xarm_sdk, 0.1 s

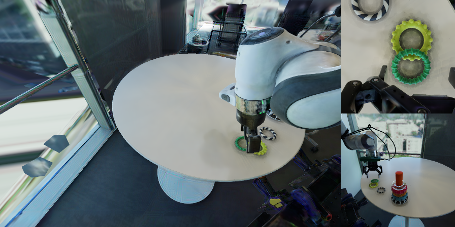R 397 131 39, -18 -21 -96, -80 61 2, 88. Camera 279 502 464, 61 -34 -72, -48 -88 1
arm.set_servo_cartesian([397.3, 131.4, 38.9, 178.8, -16.2, -127.0])
arm.set_gripper_position(846)

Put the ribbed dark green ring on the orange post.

arm.set_servo_cartesian([404.5, 134.3, 39.0, 179.7, -15.8, -127.0])
